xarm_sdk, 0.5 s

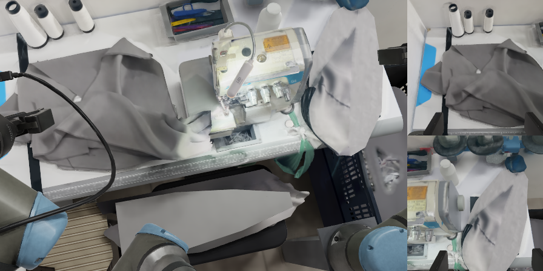R 375 -359 571, 46 1 -89, -1 -100 -1, 88. L 376 362 599, 51 1 -86, -1 -100 -2, 88. Camera 103 86 1231, 27 -6 -96, -20 -98 0
right.set_servo_cartesian([375.0, -358.6, 571.3, -179.1, -27.1, -0.8])
right.set_gripper_position(850)
left.set_servo_cartesian([375.9, 361.8, 598.9, -178.7, -30.9, -1.3])
left.set_gripper_position(850)

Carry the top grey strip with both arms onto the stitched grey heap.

right.set_servo_cartesian([369.4, -340.9, 556.3, -180.8, -25.0, 3.6])
right.set_gripper_position(405)
left.set_servo_cartesian([373.5, 350.5, 582.6, -175.7, -28.5, -5.6])
left.set_gripper_position(411)
